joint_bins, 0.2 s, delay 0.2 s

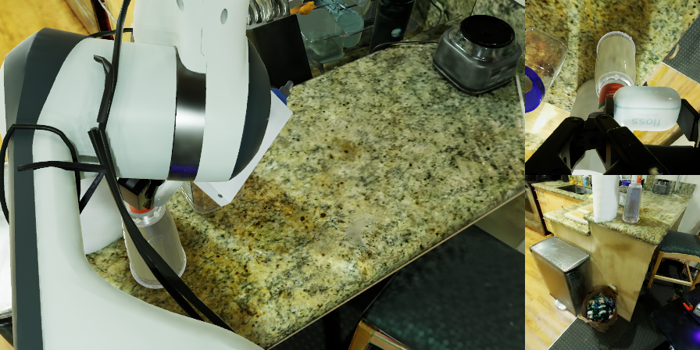R joints 1 -3 4 -93 13 100 -55, 579 98 322, 16 24 -96, -85 53 -1, 60. Camera 173 2 839, 62 -5 -78, -5 -100 2

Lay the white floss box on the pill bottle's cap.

131 137 129 138 126 127 130 56
